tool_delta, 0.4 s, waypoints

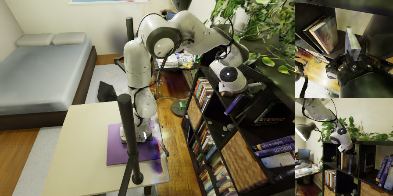R 583 594 617, 69 64 33, 45 -2 -89, 26. Camera 1156, 0 72 69, 100 0 0

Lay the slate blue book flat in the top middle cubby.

R509486486502502502474
